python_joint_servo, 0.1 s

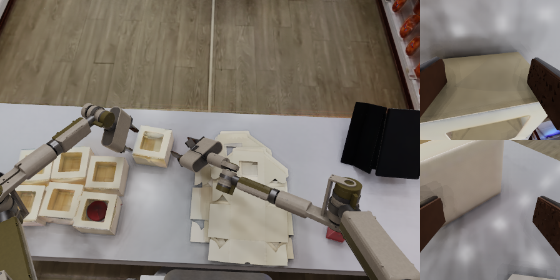R joints -37 95 -50 -147 -18 -145, 627 141 59, 50 63 -59, 75 -66 -7, 84. L joints 18 56 -63 -92 59 -107, 641 338 68, 15 -29 -95, 97 -12 19, 78. Camera 17 19 1284, 47 1 -88, 5 -100 2
right.servo_j([-0.642, 1.663, -0.877, -2.569, -0.322, -2.532])
right.gripper.move(0.084)
left.servo_j([0.312, 0.978, -1.105, -1.609, 1.025, -1.872])
left.gripper.move(0.078)

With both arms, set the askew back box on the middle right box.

right.servo_j([-0.644, 1.669, -0.869, -2.570, -0.319, -2.531])
left.gripper.move(0.076)
